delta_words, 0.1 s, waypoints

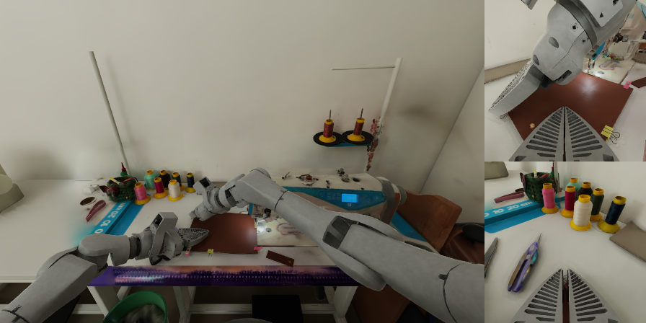R -205 553 619, -60 67 44, 60 1 80, 7. L -137 562 525, 66 44 60, 67 1 -74, 0. Base. Camera 583, 0 45 89, 100 0 0

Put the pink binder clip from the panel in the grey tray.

R left 5 ccw 1 close 7 L left 1 down 3 near 1 tipaway 0 B499500500
